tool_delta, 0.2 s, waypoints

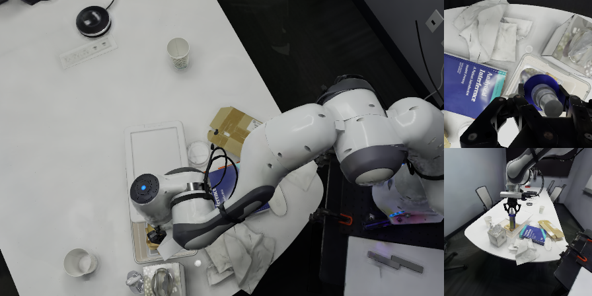R -123 1234 147, 13 98 -16, -83 2 -56, 50. Camera 1483, 0 95 31, 100 0 0

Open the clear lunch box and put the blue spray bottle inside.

R485514540498501501460
